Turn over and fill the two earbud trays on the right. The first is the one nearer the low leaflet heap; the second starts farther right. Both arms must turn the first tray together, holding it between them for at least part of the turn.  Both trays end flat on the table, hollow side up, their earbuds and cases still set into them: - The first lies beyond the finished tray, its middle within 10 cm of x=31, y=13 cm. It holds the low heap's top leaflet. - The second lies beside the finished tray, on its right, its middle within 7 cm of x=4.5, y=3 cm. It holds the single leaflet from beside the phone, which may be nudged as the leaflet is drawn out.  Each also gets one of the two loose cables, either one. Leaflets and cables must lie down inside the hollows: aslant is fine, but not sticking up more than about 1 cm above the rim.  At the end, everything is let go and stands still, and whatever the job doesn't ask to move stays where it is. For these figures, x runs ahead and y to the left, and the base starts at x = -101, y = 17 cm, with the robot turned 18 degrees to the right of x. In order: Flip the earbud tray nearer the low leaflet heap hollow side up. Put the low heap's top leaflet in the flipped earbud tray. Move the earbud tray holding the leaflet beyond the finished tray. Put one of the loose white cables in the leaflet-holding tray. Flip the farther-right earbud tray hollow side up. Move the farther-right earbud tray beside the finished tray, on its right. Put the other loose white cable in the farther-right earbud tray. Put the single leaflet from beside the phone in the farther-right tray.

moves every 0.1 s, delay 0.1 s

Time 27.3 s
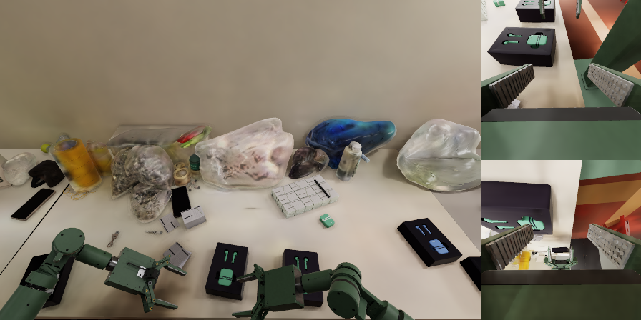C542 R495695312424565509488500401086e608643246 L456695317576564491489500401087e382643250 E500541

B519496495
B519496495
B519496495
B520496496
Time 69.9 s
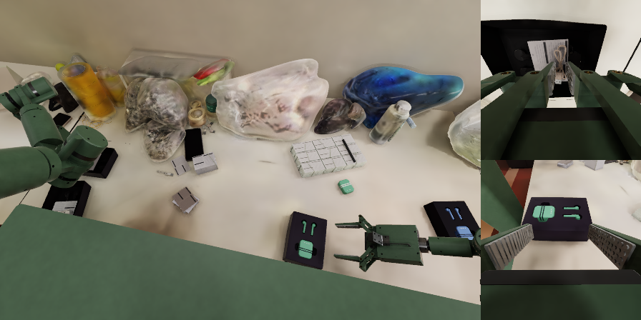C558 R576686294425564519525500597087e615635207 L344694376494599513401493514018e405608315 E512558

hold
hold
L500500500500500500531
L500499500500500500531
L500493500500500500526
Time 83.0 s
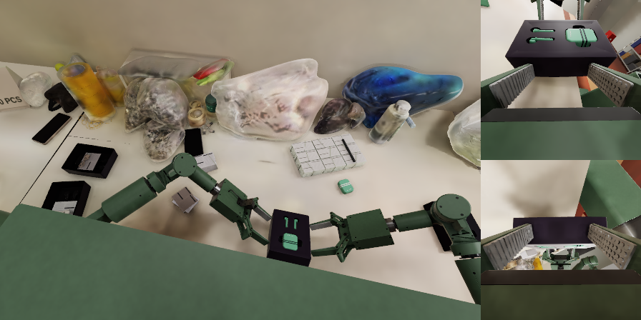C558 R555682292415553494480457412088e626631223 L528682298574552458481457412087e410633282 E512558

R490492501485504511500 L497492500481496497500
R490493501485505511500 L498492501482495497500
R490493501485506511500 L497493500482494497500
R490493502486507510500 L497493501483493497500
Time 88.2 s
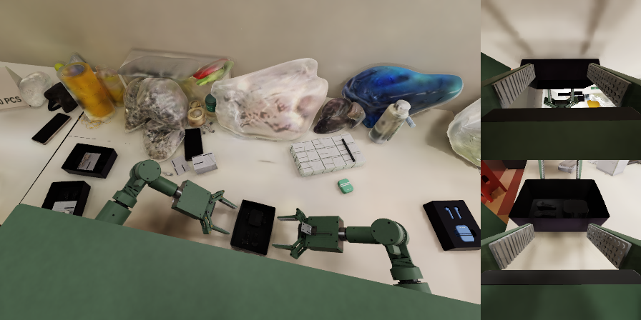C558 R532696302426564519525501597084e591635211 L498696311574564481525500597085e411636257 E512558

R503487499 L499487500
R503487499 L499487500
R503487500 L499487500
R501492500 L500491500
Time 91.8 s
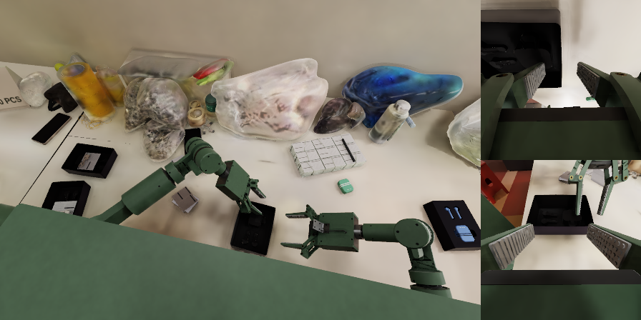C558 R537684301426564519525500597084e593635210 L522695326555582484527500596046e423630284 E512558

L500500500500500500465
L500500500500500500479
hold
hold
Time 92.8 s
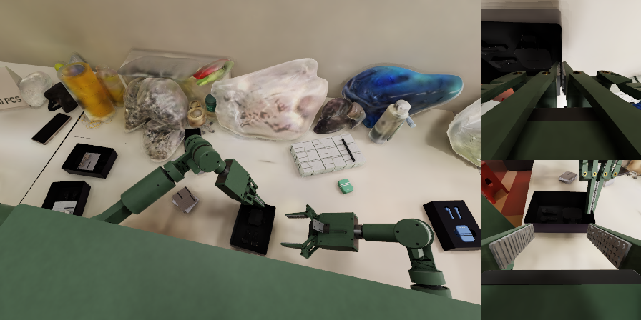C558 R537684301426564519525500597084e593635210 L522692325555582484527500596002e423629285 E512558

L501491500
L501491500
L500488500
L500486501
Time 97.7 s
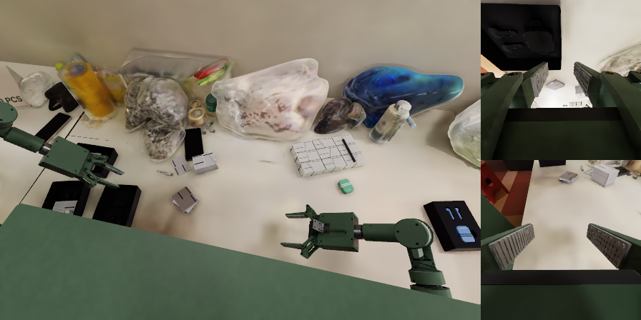C558 R536684301426564519525500597084e593635210 L394682345557582497505500600045e352615274 E512558

hold
hold
L501501501500501501500e500500501
L506503501499501502500e502500506
L513505502497502503500e504500511
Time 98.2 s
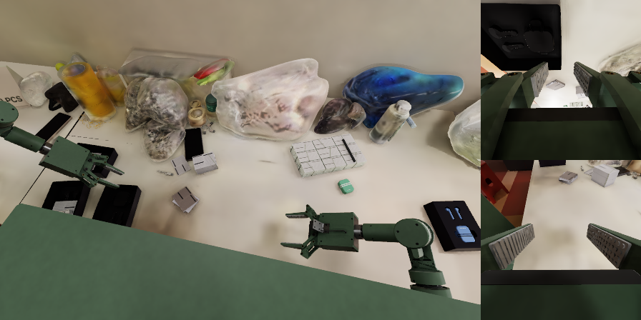C558 R536684301426564519525500597084e593635210 L394682345556582496506501600045e353615275 E512558

L519506503496504505500e506500518
L523506505496505507500e507499522
L526506506497505509500e508498525
L526505508498506511500e510496527
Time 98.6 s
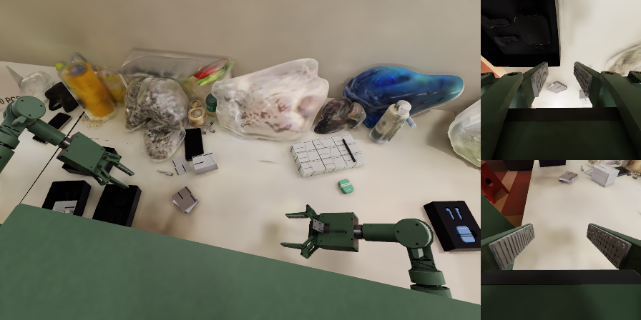C558 R537684301426564519525500597084e593635210 L403685346548587488511508599045e355614283 E512558

L525503509499506511500e511494530
L526500512501506512500e513493532
L524498514503506513500e514491532
L522496516504506514500e514489532
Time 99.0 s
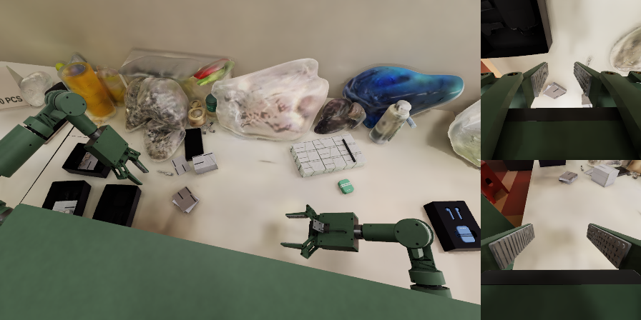C558 R537684301426564519525500597084e593635210 L414686350530594484517511598045e360611295 E512558

L519494517506506513500e514487531
L517492518507505512500e513487527
L515492517508504511500e513487524
L513491516508504509500e511488520
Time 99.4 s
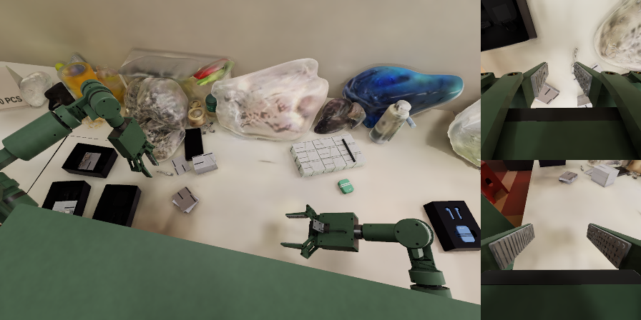C558 R537684301426564519525500597084e593635210 L421684357510599491523507597045e366606307 E512558

L510492513507504507500e509490516
L507493511505503505500e507492512
L504496506503501503500e505495507
L502498503e502498503
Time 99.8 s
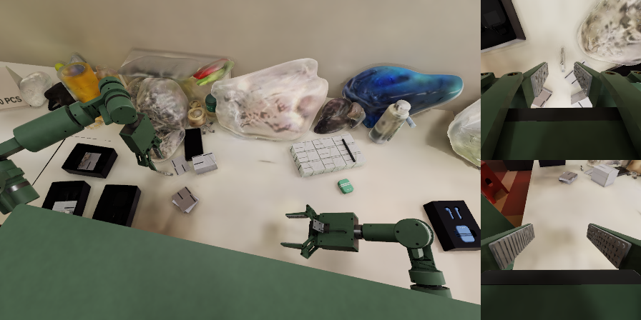C558 R537684301426564519525500597084e593635210 L425681362500600499527501596045e369603313 E512558

hold
hold
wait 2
L502522502500498500500e504508496
L503563503500496500500e511521488
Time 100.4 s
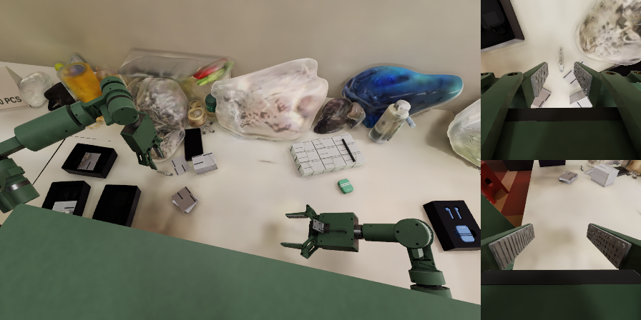C558 R537684301426564519525500597084e593635210 L426683363500600500526500597045e370603314 E512558

L500571498499497500500e512523486
L498534495e505511493
L499507498
hold
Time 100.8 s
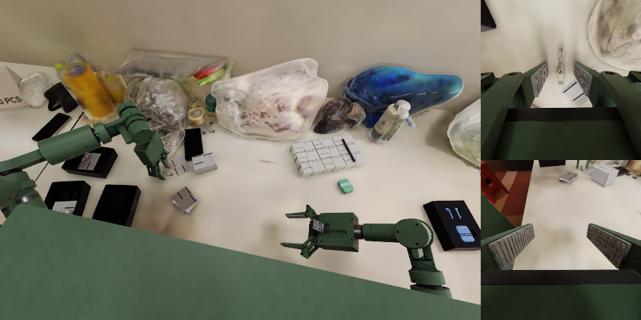C558 R537684301426564519525500597084e593635210 L426702363500600500522500597045e373609310 E512558

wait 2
L500500500500500500493
L500500500500500500493
L500500500500500500485
L500500500500500500485
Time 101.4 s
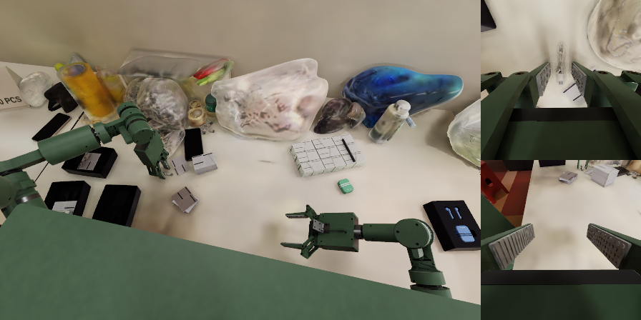C558 R537684301426564519525500597084e593635210 L426702363500600500523500597036e373609310 E512558

L500500500500500500485
L500500500500500500486
L500501500500500500488
L500501500500500500489
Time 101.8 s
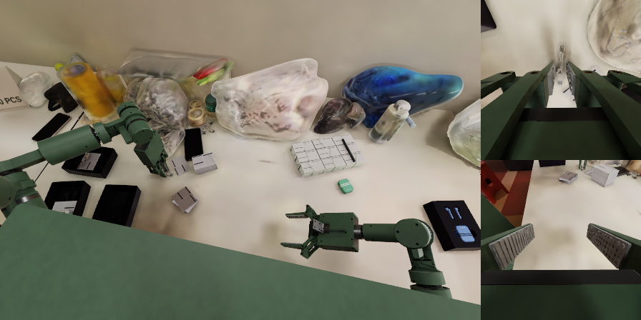C558 R537684301426564519525500597084e593635210 L426702363500600500523500597018e373609310 E512558

L500500500500500500493
L500500500500500500493
L500494500500500500493
L500488500
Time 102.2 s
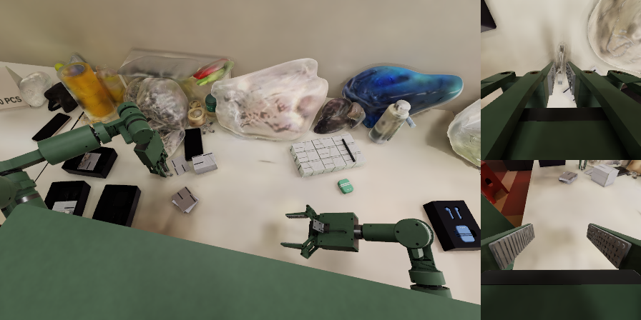C558 R537684301426564519525500597084e593635210 L426702363500600500523500597018e373609310 E512558

L500487500
L500487500
L500486501
L500490501
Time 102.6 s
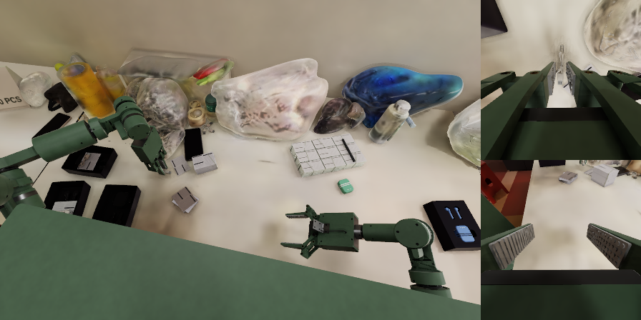C558 R537684301426564519525500597084e593635210 L426696363500600500523501597018e372607311 E512558

L500496500
hold
hold
hold
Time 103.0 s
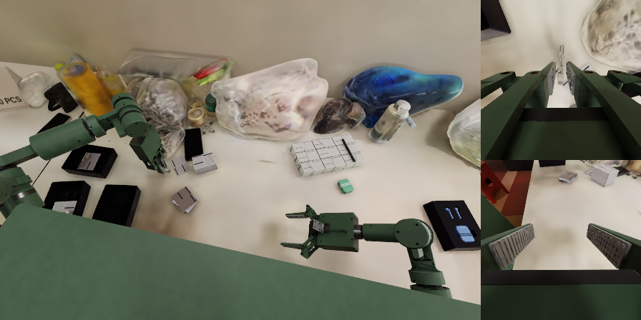C558 R537684301426564519525500597084e593635210 L426694363500600500523500597018e372607311 E512558

L503499500501501500490e501503498
L510496499502503498490e505510493
L517492497502505495490e510519485
L519488495503506494490e514527478
L514485493505506494490e518532470
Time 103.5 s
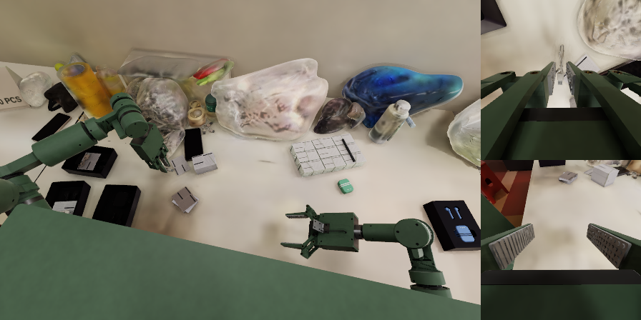C558 R537684301426564519525500597084e593635210 L431691363504600503528496596018e375613306 E512558

L503485490505504495490e521535461
L488488485504500496490e523534455
L472492478503495497490e524532449
L456497467500492500490e525527445
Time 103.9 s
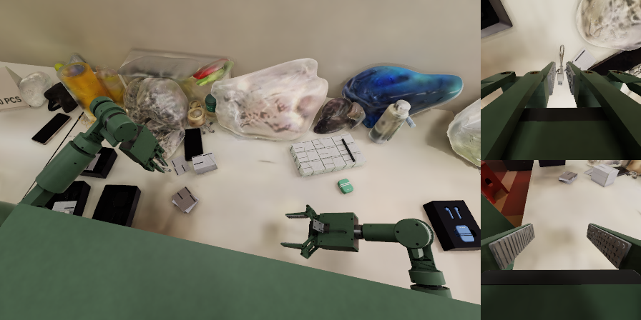C558 R537684301426564519525500597084e593635210 L428685358511599510531487594018e384626290 E512558

L445502455498489502490e526521445
L441505445496488504490e524516446
L443506437493488505490e522510452
L452504439493488504490e519505460
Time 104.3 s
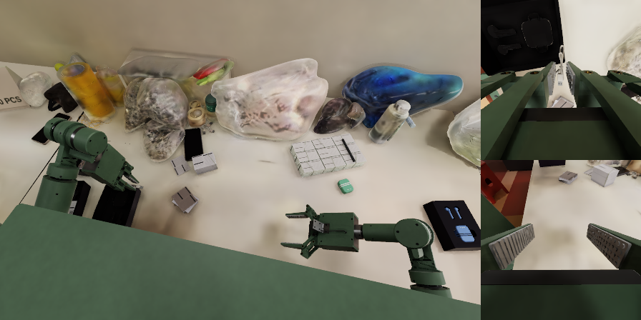C558 R537684301426564519525500597084e593635210 L404685337504600507516492598018e394635267 E512558

L465503450494491503490e514502469
L480502469496495502490e508501482
L493501488e503500493
L499500498
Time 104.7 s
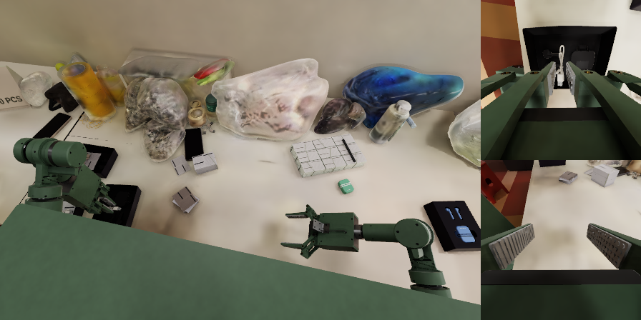C558 R537684301426564519525500597084e593635210 L391686320500600500505500600018e400636256 E512558

hold
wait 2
L499511500e500500494
L498531500e500500484
L498535498e500499483
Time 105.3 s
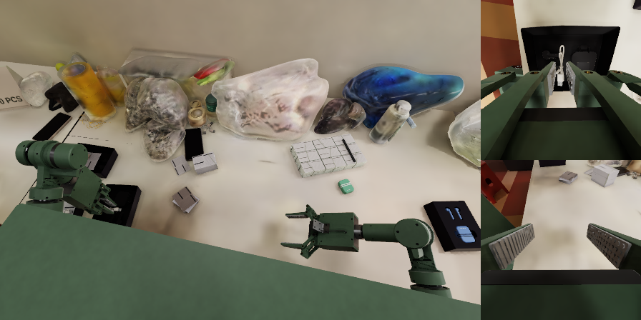C558 R537684301426564519525500597084e593635210 L391690320500600501505499600018e400636254 E512558

L498518497e500500492
L499504498
hold
hold
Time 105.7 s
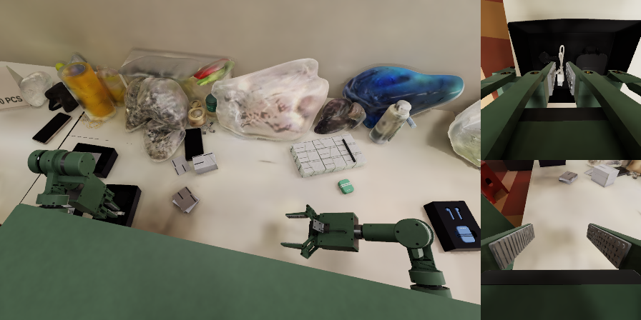C558 R537684301426564519525500597084e593635210 L390696319500600500505500600018e400636250 E512558

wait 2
L500499500500499500540
L500499500500499500540
L500494501500500500540
L500488500500500500524
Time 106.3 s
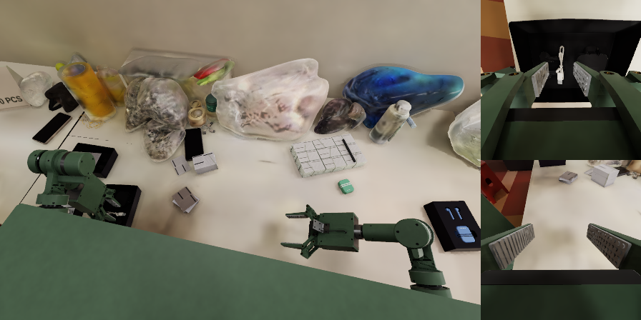C558 R537684301426564519525500597084e593635210 L390696319500600500505500600051e400636251 E512558

L500486501500500500511
L500486501
L501486501
L501486501
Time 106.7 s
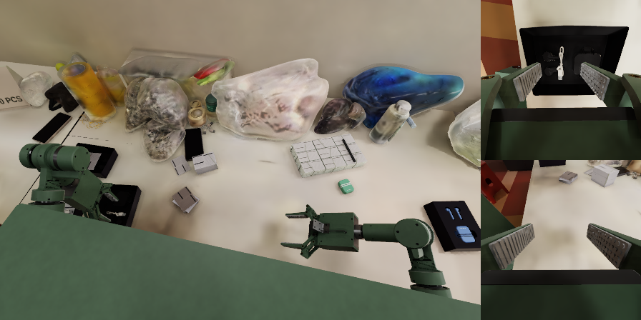C558 R537684301426564519525500597084e593635210 L390690319500600499505501600067e400636254 E512558

L500489501
L500495501
hold
hold
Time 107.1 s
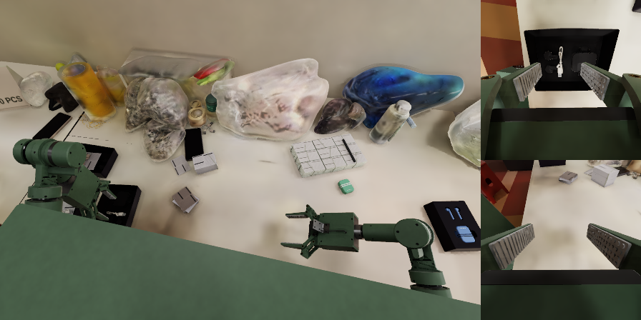C558 R537684301426564519525500597084e593635210 L390687319500600500505500600067e400636256 E512558

hold
L505501506501502499500e500500503
L520502522502508498500e498500513
L539503541503515496500e495499527
L556502554505521494500e494497538
L567500558505526494500e493494546
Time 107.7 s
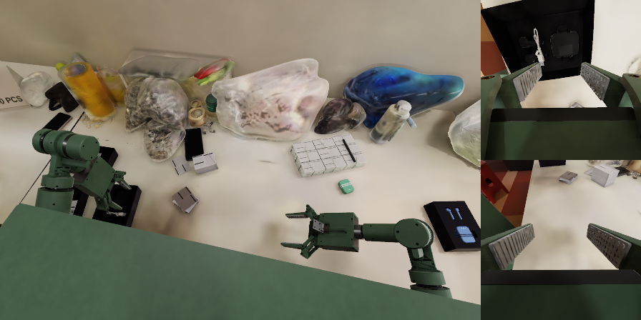C558 R537684301426564519525500597084e593635210 L403688332505600503522496598067e398635265 E512558

L574499556505529495500e492489554
L573499548504530497500e492484557
L564502538502529500500e492478559
L550504530501526503500e492473557
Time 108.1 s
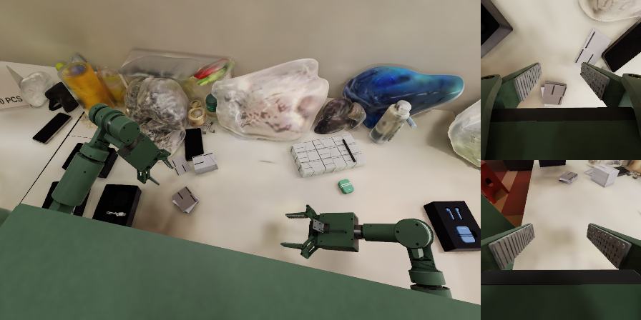C558 R537684301426564519525500597084e593635210 L435688354514599505561488579067e395630287 E512558

L533508523500522505500e493470552
L516510520500517507500e493469546
L501510518500512508500e494469539
L491509516499508507500e495473530
